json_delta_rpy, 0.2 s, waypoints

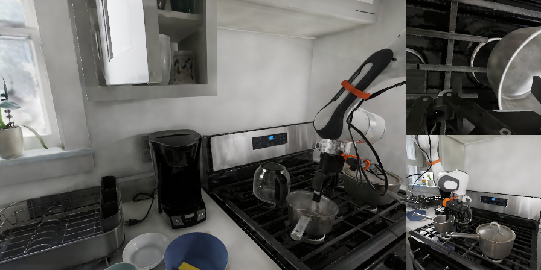R 401 -25 101, -2 22 -97, -12 97 22, 88. Camera 39 643 497, 86 -46 -23, -47 -88 -2

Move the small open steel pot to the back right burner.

{"arm": {"position": {"x": 2.2, "y": 4.7, "z": -10.8}, "rotation": {"roll": 0.0, "pitch": 0.2, "yaw": 0.2}}}
